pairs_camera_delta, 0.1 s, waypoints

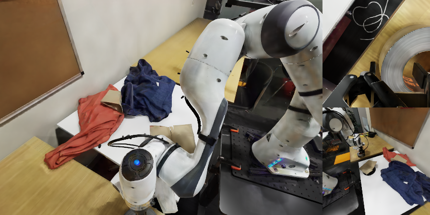R -73 373 564, -6 74 67, 17 67 -72, 61. Camera 719, 8 -72 -69

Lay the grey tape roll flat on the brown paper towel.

position x=-9 y=+10 z=+10 rotation rx=+1.1 ry=+0.3 rz=+1.7 grip=+1
